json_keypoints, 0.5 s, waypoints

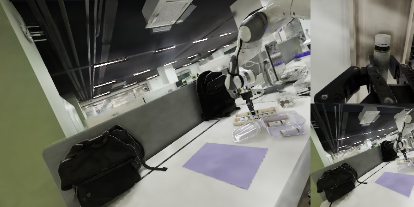R 559 -415 30, -3 1 -100, -38 93 2, 22. Camera 53 587 430, 88 -47 -6, -45 -80 -39
{"arm": {"points": [562.7, -416.2, 149.8, 567.5, -434.4, 29.4, 551.5, -395.0, 30.3]}}

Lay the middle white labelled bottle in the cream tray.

{"arm": {"points": [568.5, -422.9, 139.8, 571.8, -432.2, 19.8, 564.1, -413.5, 19.8]}}
